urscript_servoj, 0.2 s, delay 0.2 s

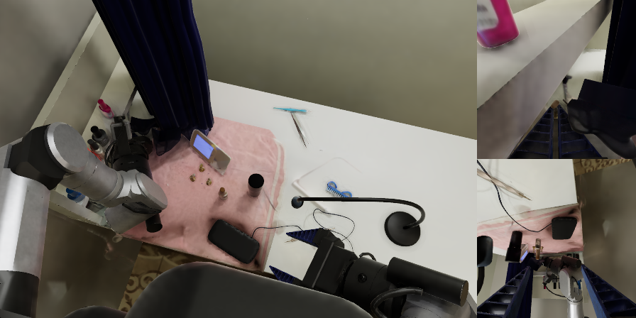R joints 8 -54 11 -141 -74 56 51, 229 -78 119, 21 69 -69, -96 28 0, 74. L joints 103 177 46 -92 11 86 -63, 463 390 15, 79 53 -32, 49 -85 -19, 8. Camera 140 -6 818, 36 9 -93, 23 -97 0
servoj([0.1351, -0.9492, 0.1981, -2.4559, -1.2997, 0.9798, 0.8912]) # right
rq_move(72) # right
servoj([1.7949, 3.0863, 0.7963, -1.6063, 0.1896, 1.5069, -1.0910]) # left
rq_move(235) # left

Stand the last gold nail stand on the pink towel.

rq_move(69) # right
servoj([1.7990, 3.0841, 0.6897, -1.7442, 0.0099, 1.6518, -1.2218]) # left
rq_move(255) # left
